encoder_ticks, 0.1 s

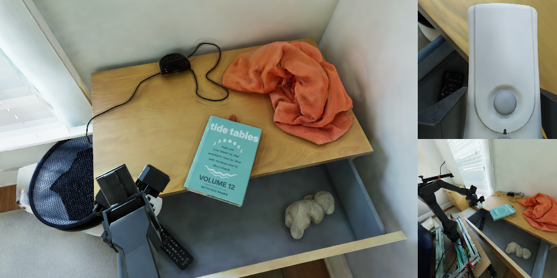R joints 26 95 55 -20 1 -32, 351 168 70, 46 21 -86, 77 -57 28, 45. Camera 155 2 753, 46 -2 -89, -6 -100 0
2344,3128,2673,1824,2057,1689,45

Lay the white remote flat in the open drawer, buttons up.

2363,3083,2539,1816,2108,1809,25
